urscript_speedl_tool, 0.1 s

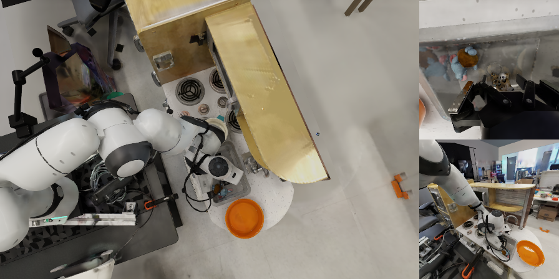R 59 1350 93, 9 99 4, -29 -1 96, 76. Camera 1370, 0 99 17, 100 0 0

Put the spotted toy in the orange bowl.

speedl(in_tool([0.000, 0.000, 0.000, 0.00, 0.00, 0.00]), a=5)
rq_move(35)
